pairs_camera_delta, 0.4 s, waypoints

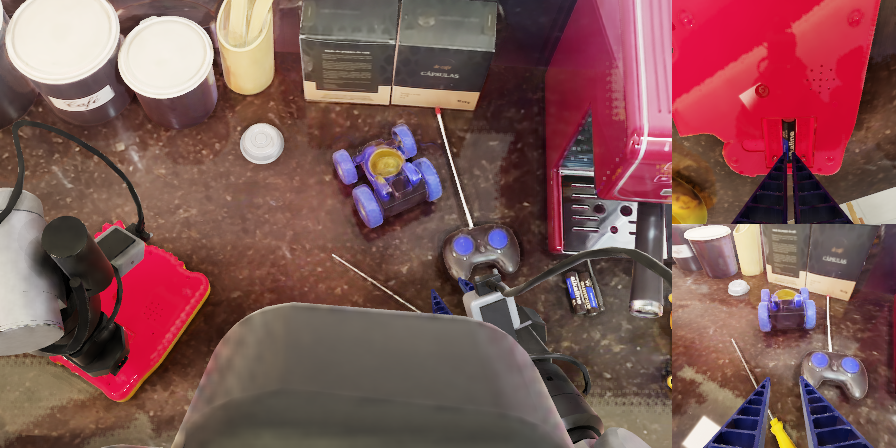R 125 73 892, -35 -60 72, 92 -38 14, 32. L -267 142 900, 0 35 94, 85 50 -18, 7. Camera 931, 0 -34 -94

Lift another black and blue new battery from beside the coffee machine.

R: position x=+0 y=+0 z=+0 rotation rx=+0.0 ry=+0.0 rz=+0.1 grip=+1 | L: position x=+0 y=-1 z=-4 rotation rx=+0.1 ry=+0.0 rz=+0.0 grip=+2
